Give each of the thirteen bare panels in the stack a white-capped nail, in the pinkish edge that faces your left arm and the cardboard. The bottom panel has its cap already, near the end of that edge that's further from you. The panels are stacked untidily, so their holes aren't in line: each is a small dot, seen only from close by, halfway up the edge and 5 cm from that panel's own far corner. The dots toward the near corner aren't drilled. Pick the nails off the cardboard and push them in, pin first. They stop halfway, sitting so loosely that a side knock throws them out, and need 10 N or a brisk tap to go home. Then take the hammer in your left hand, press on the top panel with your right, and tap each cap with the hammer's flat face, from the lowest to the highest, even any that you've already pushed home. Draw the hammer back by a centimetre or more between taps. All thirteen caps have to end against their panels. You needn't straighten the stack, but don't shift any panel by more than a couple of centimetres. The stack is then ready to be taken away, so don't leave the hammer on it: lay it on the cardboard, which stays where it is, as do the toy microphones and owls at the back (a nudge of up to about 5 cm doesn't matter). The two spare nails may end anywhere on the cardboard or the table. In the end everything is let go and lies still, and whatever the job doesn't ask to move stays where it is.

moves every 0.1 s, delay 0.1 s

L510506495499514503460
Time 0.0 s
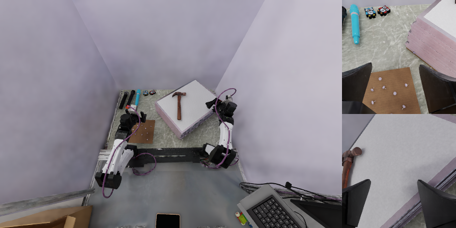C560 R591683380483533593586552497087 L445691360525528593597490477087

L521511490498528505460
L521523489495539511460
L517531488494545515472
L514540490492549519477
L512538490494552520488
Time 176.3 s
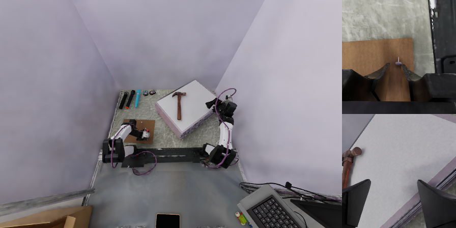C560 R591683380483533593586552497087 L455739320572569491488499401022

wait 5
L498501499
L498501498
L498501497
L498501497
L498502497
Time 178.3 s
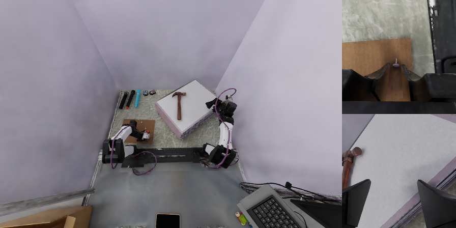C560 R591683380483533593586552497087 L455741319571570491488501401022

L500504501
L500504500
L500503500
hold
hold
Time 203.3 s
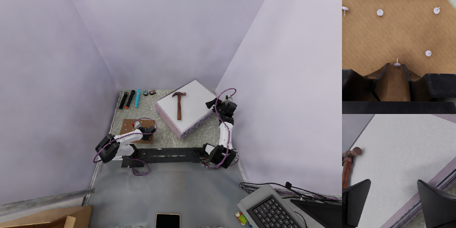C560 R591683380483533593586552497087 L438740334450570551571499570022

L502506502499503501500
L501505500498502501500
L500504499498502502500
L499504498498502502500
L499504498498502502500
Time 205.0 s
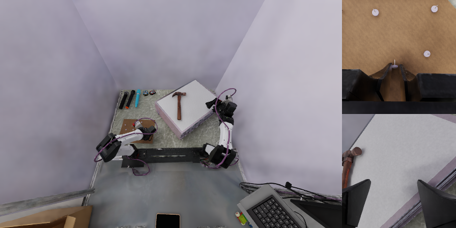C560 R591683380483533593586552497087 L439742335450569553573500569010

L500500497498500500494
L499500497498500500495
L499500497499500500495
L498491496498500501504
L497483495497500502500
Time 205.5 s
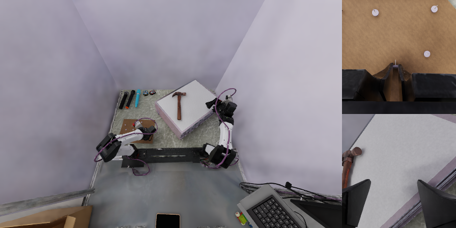C560 R591683380483533593586552497087 L439742335450569552573501569010

L507466509501508501500
L520450527507516498500
L530449541512527498500
L532454546514535501500
L530465546514539503500
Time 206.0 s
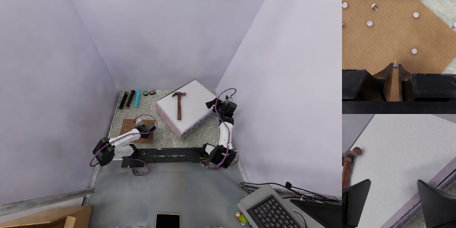C560 R591683380483533593586552497087 L443730339461568562585501553010

L531469547516541503500
L532472546517544502500
L536471546518548502500
L538469547520548500500
L538467547522549499500
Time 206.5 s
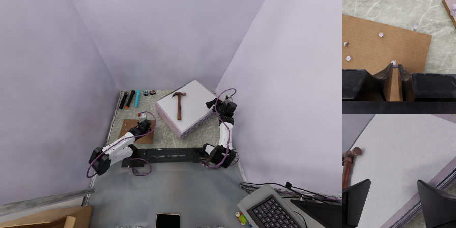C560 R591683380483533593586552497087 L450725351492562578600501508010

L537468545522547497500
L537466543523547495500
L538465541523546494500
L538466539522546493500
L538465536522546492500
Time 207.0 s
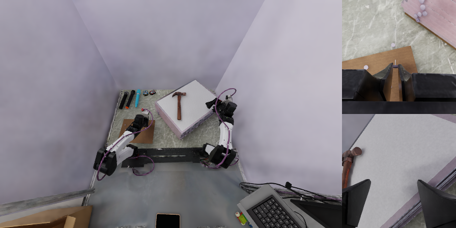C560 R591683380483533593586552497087 L456724362531556577593499463010

L537461537523547490500
L534454546524542489500
L530452553525538488500
L527458547522528491500
L523466538519519493500
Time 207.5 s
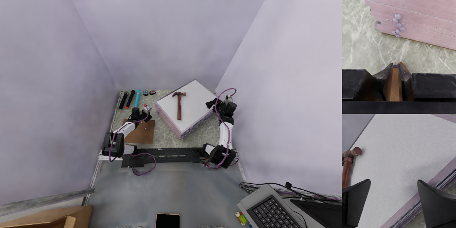C560 R591683380483533593586552497087 L463724375565547560571491430010

L523470528517512495500
L523471526516508496500
L522471525515506496500
L521470524515505496500
L515470523514503496500
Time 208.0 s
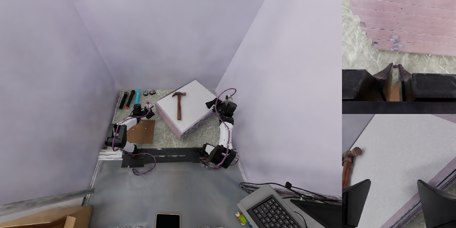C560 R591683380483533593586552497087 L469723380571544555564493423010

L512471522513501497500
L510472520513501497500
L509472519512500497500
L507474518512500496500
L505474518512500496500
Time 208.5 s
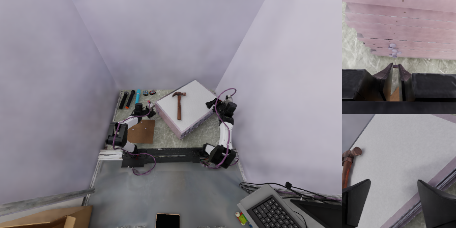C560 R591683380483533593586552497087 L471723381572543555563494422010

L505474518512500496500
L505474517511500496500
L505475515511500497500
L504479512509500497500
L503487507507501498500
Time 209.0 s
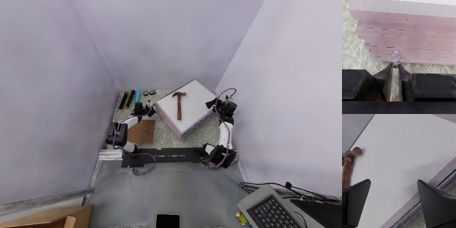C560 R591683380483533593586552497087 L472718384572538558563497422010

L502492504504501499500
L501495502
L501498500
hold
hold
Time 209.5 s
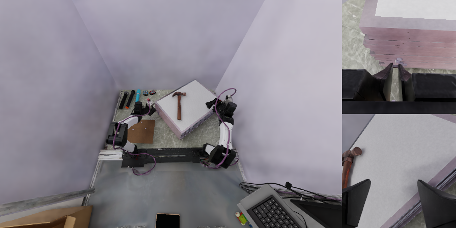C560 R591683380483533593586552497087 L472716386573535559563500422010

hold
hold
hold
L502501500
L503501502
L503501502
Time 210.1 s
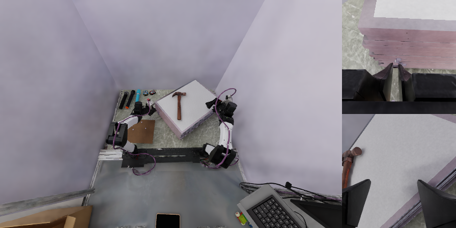C560 R591683380483533593586552497087 L473716386573535558562500422010

L502502502
L501504501
L500505500
L500505500
L499504500
L499504500
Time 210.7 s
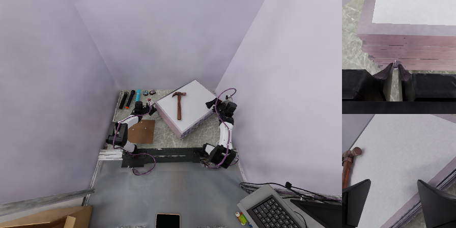C560 R591683380483533593586552497087 L473715386574534558562500421010

L499503500
L499503500
L499503500
L499503500
L499503500
L499503500
L499503500
L499502500
L499502500
L499502500
L499502500
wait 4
L499502499
L498502498
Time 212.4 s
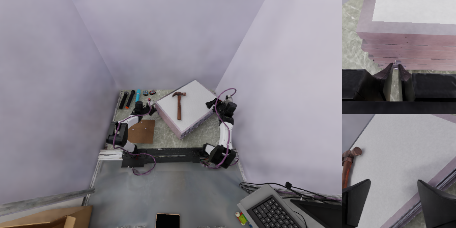C560 R591683380483533593586552497087 L473717386573536559563500422010

L499498498
L499495498
L501495498
L502495498
L502495498
L501495499
L501495499
L501495499
L501495499
L501495499
L501496499
L501496499
L501496499
L502496499
L502496499
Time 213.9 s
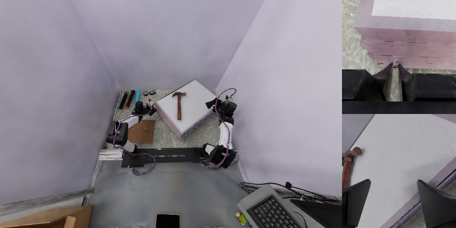C560 R591683380483533593586552497087 L473718386573537558563499422010

L501496500
L500496500
L500497500
hold
hold
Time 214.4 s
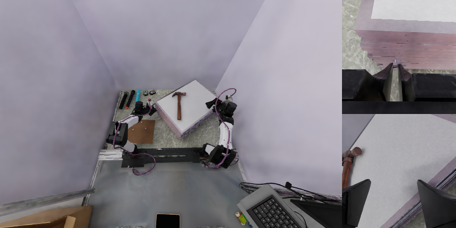C560 R591683380483533593586552497087 L473716386573536558562499422010

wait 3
L501502502
L503501503
L503501503
L503501503
L502502503
L502502503
L502502503
L502502503
L502502503
L502501503
L501501503
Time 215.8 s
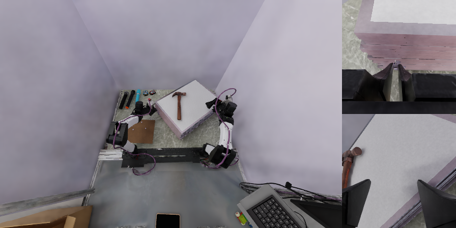C560 R591683380483533593586552497087 L474716386573535558562500422010

L501501503
L500500502
hold
hold
hold
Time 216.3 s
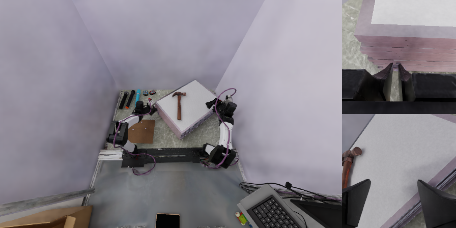C560 R591683380483533593586552497087 L474716387573535558562500422010

L504500503500499500490
L508500506
L511500508
L512500509
L512500508
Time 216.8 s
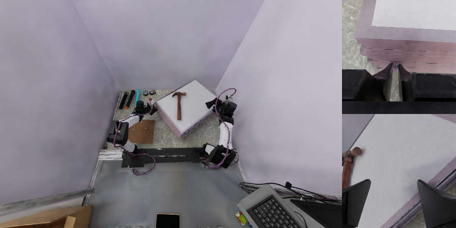C560 R591683380483533593586552497087 L475716388573536558563498422010

L509500507
L509500506
L509500506
L509500506
L509500506
L509500506
L509500506
L510500506
L509500506
L509500506
L509500506
L510500506
L507500505502501500514
L505500503502501500510
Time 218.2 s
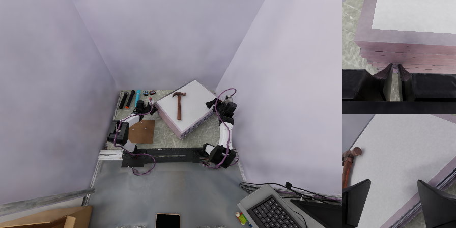C560 R591683380483533593586552497087 L475716388573536558563498422011

L505500503502501500509
L508500500502503500500
L506499496502504500500
L504497493502505500500
L494496484502507502500
L483495475502510504500
L473497470499512508500
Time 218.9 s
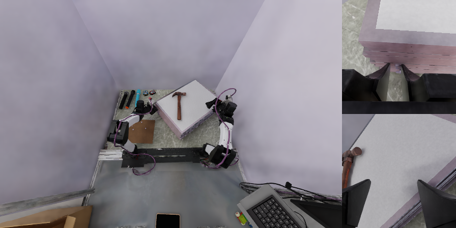C560 R591683380483533593586552497087 L475716387573537557562500421020

L466500469497512511500
L467508470493513514500
L471512471491515516500
L472512471490516517500
L472516469488516517500
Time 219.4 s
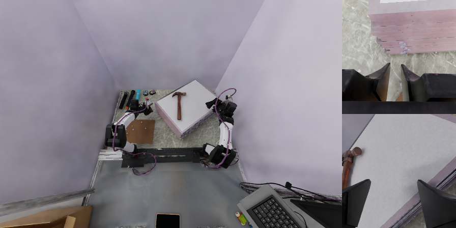C560 R591683380483533593586552497087 L462714383572549549553507416020

L469522465486517519500
L467527462484518520500
L459529458484521526500
L451528455484522531500
L440528450483525537500
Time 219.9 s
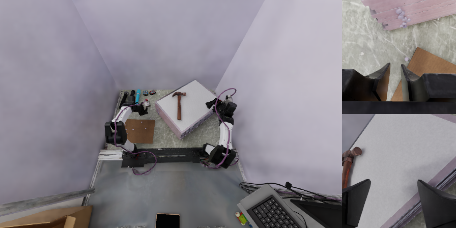C560 R591683380483533593586552497087 L450718378563571532535510407020

L432527444481527541500
L427526445483529544500
L424524448486530546500
L430522453490528543500
L436522456494526539500
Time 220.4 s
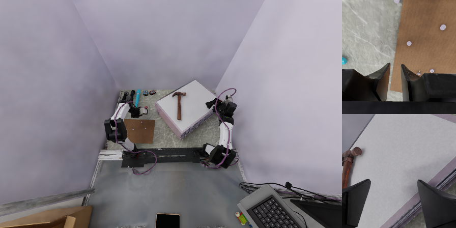C560 R591683380483533593586552497087 L426726368525596512502512401020

L454527456494519528500
L469527465496513518500
L483527474496508509500
L491529478494505505500
L495523479493503502500
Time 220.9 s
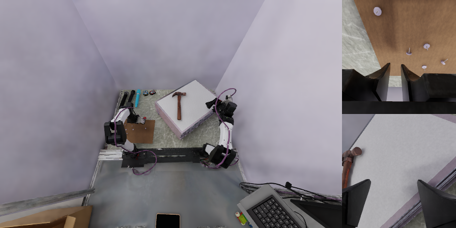C560 R591683380483533593586552497087 L416735359504600506486507401020

L497519478492502501500
L498515479492502500500
L498513478492502500500
L498511478492501500500
L498511478492501500500
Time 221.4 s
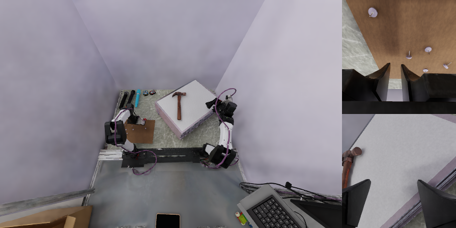C560 R591683380483533593586552497087 L415737359503600507485508401020

L498510477491501500500
L498510477491501500500
L499509479492501500500
L499506483493501500500
L500503489495501499500
